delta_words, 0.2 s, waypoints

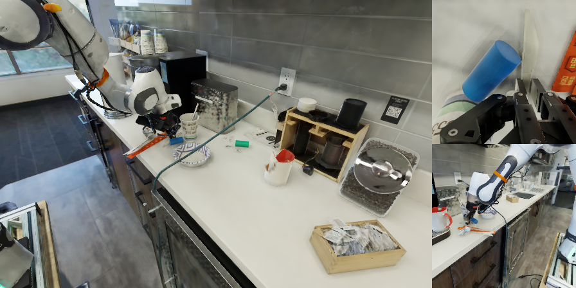R -197 505 871, 15 95 27, -87 0 48, 14. Camera 519, 1 53 85, 100 -2 0

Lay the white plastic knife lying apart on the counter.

R right 1 down 2 away 1 cw 1 close 13
